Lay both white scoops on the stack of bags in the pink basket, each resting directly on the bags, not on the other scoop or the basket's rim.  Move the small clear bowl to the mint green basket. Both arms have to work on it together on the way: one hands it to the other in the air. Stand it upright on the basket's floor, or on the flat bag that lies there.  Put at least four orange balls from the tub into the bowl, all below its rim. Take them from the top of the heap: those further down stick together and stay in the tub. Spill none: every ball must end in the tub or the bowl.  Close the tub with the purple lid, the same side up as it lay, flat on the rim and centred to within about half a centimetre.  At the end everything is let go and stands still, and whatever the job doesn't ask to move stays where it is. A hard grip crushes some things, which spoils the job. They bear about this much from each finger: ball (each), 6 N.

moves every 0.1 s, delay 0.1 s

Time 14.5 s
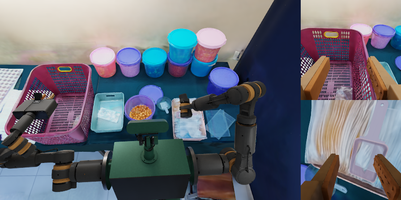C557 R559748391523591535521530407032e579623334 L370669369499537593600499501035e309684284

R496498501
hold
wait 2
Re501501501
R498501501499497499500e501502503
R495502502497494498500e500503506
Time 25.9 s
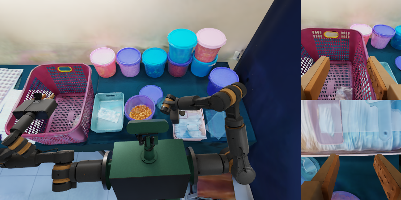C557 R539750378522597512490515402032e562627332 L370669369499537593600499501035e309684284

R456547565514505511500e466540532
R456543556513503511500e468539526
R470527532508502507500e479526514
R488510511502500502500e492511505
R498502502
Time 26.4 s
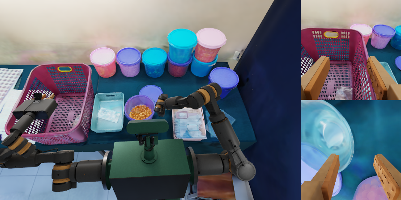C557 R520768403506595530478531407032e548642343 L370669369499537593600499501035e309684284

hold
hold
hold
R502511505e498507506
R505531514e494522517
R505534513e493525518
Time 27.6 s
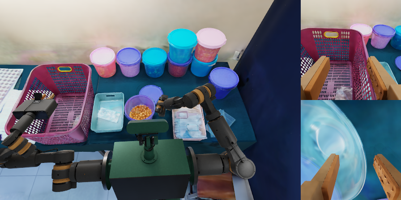C557 R521779408507595530479531407032e546651349 L370669369499537593600499501035e309684284

R500500500500500500468 L501500500500500500494
R500500500500500500478 L500500500
R500500500500500500489
hold
hold
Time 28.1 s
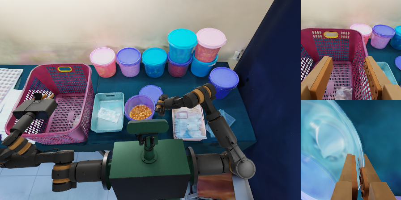C557 R521779409506595530479531407002e546650349 L370669369499537593600499501030e309684284

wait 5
R500492500
R500483500
R502477501500493501498
R506472503500486501498
R508475503500484500498
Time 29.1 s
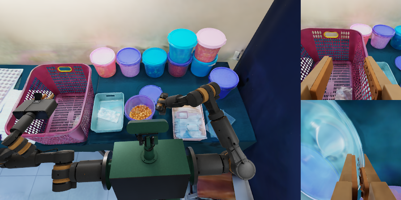C557 R521772409504595530486531406002e551646348 L370669369499537593600499501030e309684284

R509479504501484500498
R508481503500483501498
R508480503500483501498
R508480503500484500498
R508480503500483500498
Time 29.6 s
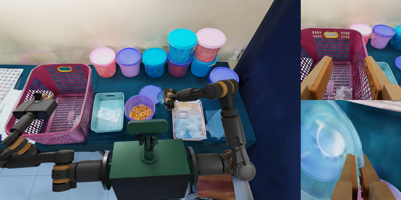C557 R526760411494595531518531407002e568637350 L370669369499537593600499501030e309684284

R508480503500483501498
R509480503500484501498
R508480503500483501498
R508480503500483501498
R507481502500483500498
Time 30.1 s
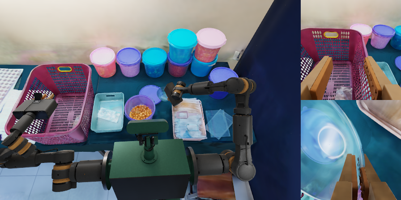C557 R530749412484595527548532418002e588635353 L370669369499537593600499501030e309684284

R506481502500483500498
R503480501500484501498
R501480500499484501498
R495480499500483501498
R490479497500483501498
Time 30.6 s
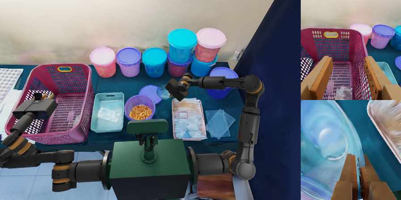C557 R532739412476595520573531439002e604638357 L370669369499537593600499501030e309684284

R482478492500483500498
R474477490500483500498
R469477488500482501498
R467478488500482501498
R466477488500483500498e474494498
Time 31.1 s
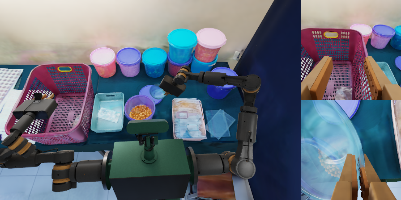C557 R521727407471595512589532466002e605640359 L370669369499537593600499501030e309684284

R466477488500483500498e470491495
R481486494501490500498
R495497499
hold
hold
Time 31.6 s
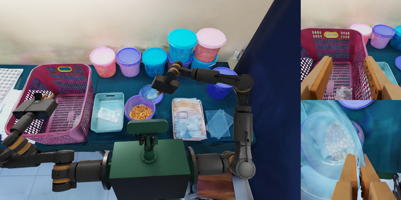C557 R510720403468595506593532484002e597639359 L370669369499537593600499501030e309683284

hold
L500500500499499500500e501496499
L497500503497498500500e502490497
L494500506494498500500e504484497
L493498508491497500500e506477497
L492498511489495501500e510468498
L494498514487495501500e514462501
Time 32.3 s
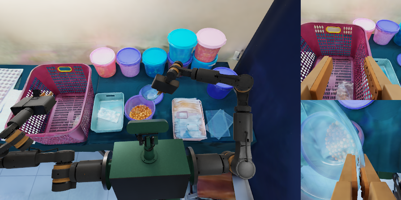C557 R510720403468595506593532484002e597639359 L368668372496547588600498505030e312675283

L498497517486495500500e517458505
L502497520485495500500e522454511
L509497524484496501500e528452518
L519498527484497501500e534452526
L529501531484499500500e540454534
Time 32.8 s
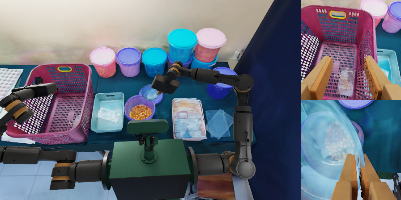C557 R510720403468595506593532484002e597639359 L368666383490569572599500514030e323653289

L539503534484501500500e546459541
L549509535484502500500e550466549
L562516536484504498500e556474555
L572524535484506497500e559483558
L579530531484507497500e561494559
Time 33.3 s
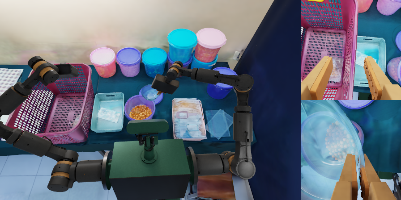C557 R510720403468595506593532484002e597639359 L392670402495587549599500510030e348635313

L586537526484508496500e564503560
L590543520484509494500e563513556
L591546512484510493500e562520552
L590548504484510492500e560526546
L584546497485509492500e555530538
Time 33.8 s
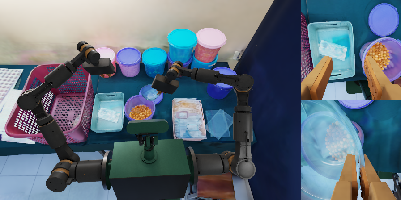C557 R510720403468595506593532484002e597639359 L437689415512597522599489496030e379638342

L578544492486508492500e551532532
L569539487488508493500e544531524
L560533485489507493500e538528518
L548527486491505494500e530524513
L535520487493504496500e522519509
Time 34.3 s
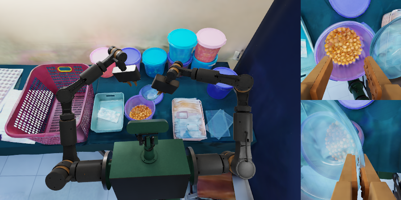C557 R510720403468595506593532484002e597639359 L473708412527596499595473487030e401652357

L521511491496503497500e513511505
L510505495e505505502
L503502498
L503501498
L503501498
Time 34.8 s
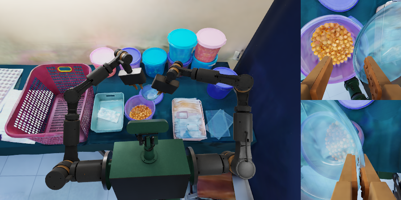C557 R510720403468595506593532484002e597639359 L480712410530595494594469485030e406657359

L503501497
L503501497
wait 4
L503508500e501503502
L507523499e500507504
L508526497e499508505
L503513498e500504503
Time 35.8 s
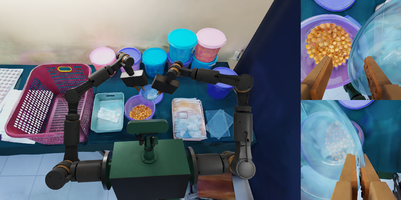C557 R510720403468595506593532484002e597639359 L483718409531595493594468484030e406658360

L500502499
hold
hold
hold
L500500500500500500470
L500500500500500500470
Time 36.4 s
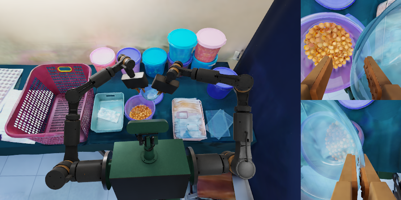C557 R510720403468595506593532484002e597639359 L483720408531595493594469484030e406660361

L500500500500500500479
L500500500500500500491
hold
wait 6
R500500500500500500518
R501500500500500500518
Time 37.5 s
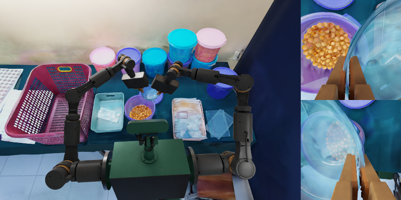C557 R509720403468595506593533483005e597639359 L484720408531595493593468485002e406659361

R501500500500500500512
hold
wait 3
R502492499
R504485499
R511476499499502500500
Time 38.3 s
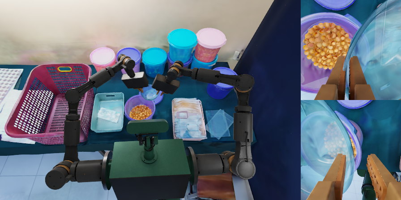C557 R511719402469595506593531483019e597639358 L483720408531595493594468485003e406659361

R516469499499504500500e500479477
R527469500499509499500e503474470
R539470502498514498500
R542472502497516499500
R541472501497516499500e514484474
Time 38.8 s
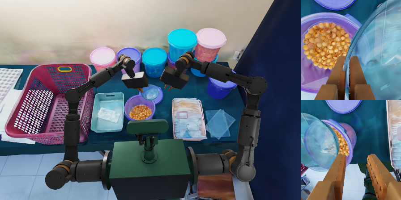C557 R525703402472596506590529468019e602629347 L483720408531595493594468485003e406659361

R541472501497516499500e510485474
R541471502498516499500
R523484501499509500500
R506495501
hold
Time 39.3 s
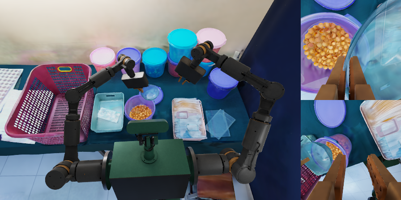C557 R542691404474596509580527446019e609624338 L483720408531595493594468485003e406659361

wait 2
L499501501e501501500
L497501502500502500498e501501501
L494502503501505501498e501502501
L491503504501507502498e501502501
L488504505501509502498e501503501
L486505506502511502498e499503502
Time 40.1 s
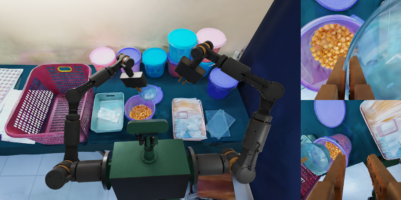C557 R542691404474596509580527446019e609624338 L480721410528596492593471476003e406660361

L483506506502513502498e499503502
L480506507502515502498e500503502
L479505507502516502498e500503502
L478505507501516502498e501505502
L477506506500517502498e502505503
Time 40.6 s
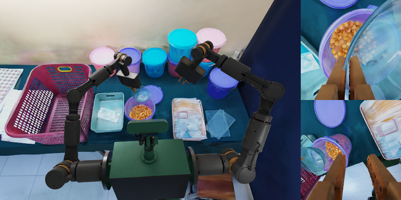C557 R542691404474596509580527446019e609624338 L471724412522597489584475452002e406661362

L476506506500519502498e502505503
L476505505500519502498e501505503
L476504504500519501498e499505502
L476504504499519501498e499504502
L476503503499519500498e501505502
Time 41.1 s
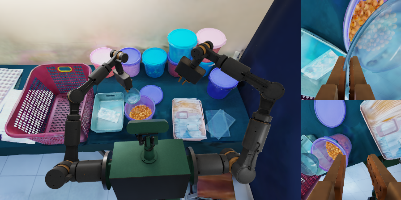C557 R542691404474596509580527446019e609624338 L456726415513597481560478423003e407664364

L476503503499518500498e499504502
L478502502498518500498e501506503
L479501501497517499498e502506503
L481501500497516499498e500504502
L482501500498515499498e499504502
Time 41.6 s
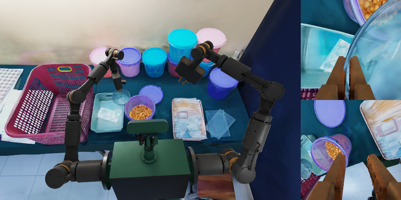C557 R542691404474596509580527446019e609624338 L444727415506597474529474408003e407667365

L485501499498513498498e498503502
L487499499498512498498e500503501
L489499500498510499498e502504501
L491500500498507499498e503504501
L494501499499505499498e501502501
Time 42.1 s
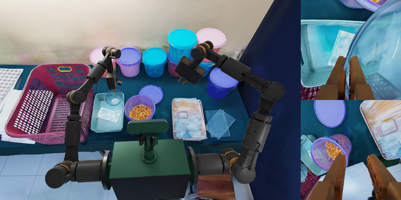C557 R542691404474596509580527446019e609624338 L436727414502595470506470405003e407669366

L497500500500503500498e500500500
Le502502500
hold
hold
hold
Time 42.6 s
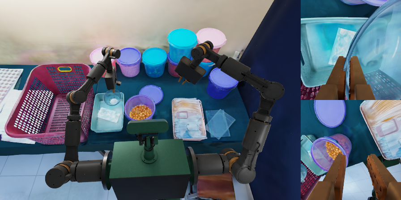C557 R542691404474596509580527446019e609624338 L435727414501595469503469405003e407669366

hold
L498506501500501500498e499502501
L495524505501504500498e496505503
L490545508501507501498e494509505
L484562508500509501498e492512506
L479572504500510500498e489513507
L475572496499510500498e487512506
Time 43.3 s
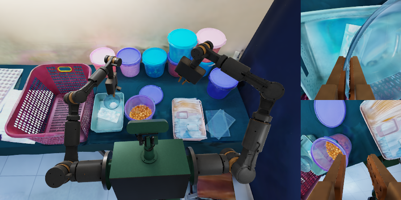C557 R542691404474596509580527446019e609624338 L430749417497596471491471405003e404673368

L474567490498509501498e488512506
L477553490498506500498e491510504
L485533491498504500498e494506503
L494511496e497502501
L499502499
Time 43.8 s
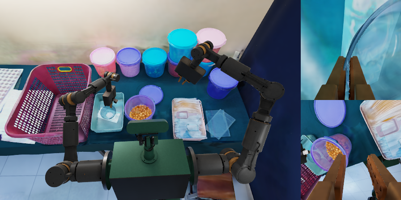C557 R542691404474596509580527446019e609624338 L420777413493595469480468407003e399678370

hold
hold
hold
L500500500500500500514
L500500500500500500513
L500500500500500500507
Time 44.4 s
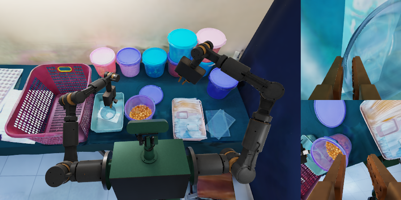C557 R542691404474596509580527446019e609624338 L420777413493595469480468407011e399678370

hold
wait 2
L500492503
L501485505
L502476506501500500506
L502469505501500500506e492494498
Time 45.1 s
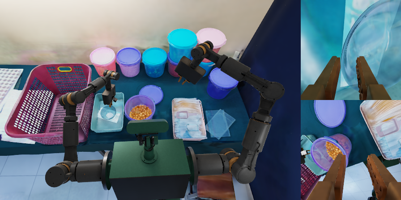C557 R542691404474596509580527446019e609624338 L419774414493595469480468407015e399678370

L513466498501500498500e490488496
L525468490502500497500
L532469486503501497500
L536470484503502497500
L536471484503502497500e501483492
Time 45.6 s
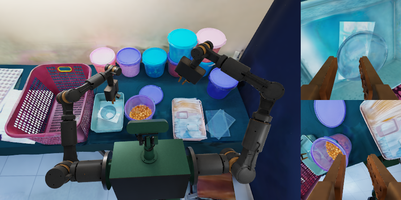C557 R542691404474596509580527446019e609624338 L429757412496596472478472407020e398669367

L538471483503502497500e500485492
L538472483503502496500
L536472484503501497500
L537471483503501497500
L538471483504502497500e508490492
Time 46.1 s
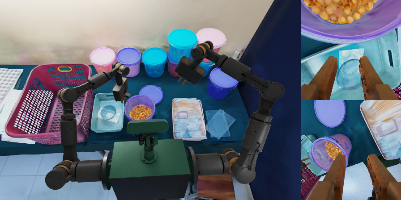C557 R542691404474596509580527446019e609624338 L451740403502597478473479406020e402658361

L537471483504502497500e508493494
L538473482502502496500
L522484490
L505496498
hold
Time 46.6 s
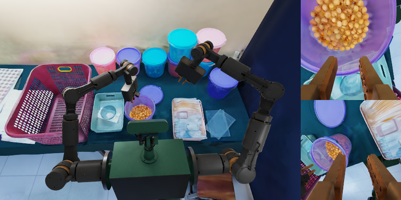C557 R542691404474596509580527446019e609624338 L468728396506598483469485406020e408654358

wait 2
L505511500e504502501
L517540497e514511504
L528569492501500500500e524520507
L530582485e529525507
L524576482e527524505
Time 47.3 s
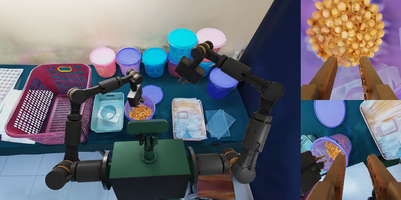C557 R542691404474596509580527446019e609624338 L477748395507599484470487406020e413659360

L514552485e518517503
L504520492e506506501
L500503498
hold
hold
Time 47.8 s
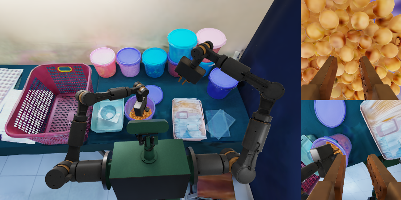C557 R542691404474596509580527446019e609624338 L482766390506598483469486406020e421666361

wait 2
L500500500
L500501499
L500502499e491507506
Le490509507
L501503499
L500503499
L500502499
L500502499
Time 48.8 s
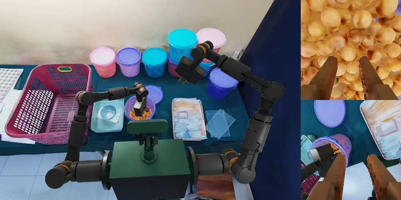C557 R542691404474596509580527446019e609624338 L482767390506598484470486406020e418668363

L500502500
L500502500501507498500e494506504
L501502499501512497500e493508505
L501502499500501500500
L500503499499490502500
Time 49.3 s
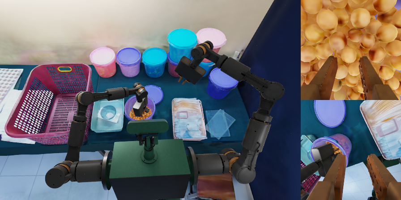C557 R542691404474596509580527446019e609624338 L482768390507599484462488408020e417670364

L500502499499487502500
L500502500499487502500
L500502500500499500500
L500502499501511498500
L499502499500507499500
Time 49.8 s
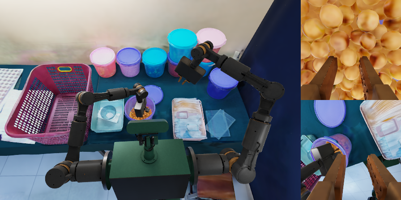C557 R542691404474596509580527446019e609624338 L482769390506599484473486405020e418669364

L500502499
L501502500
L502502500
L502502500
L502502500
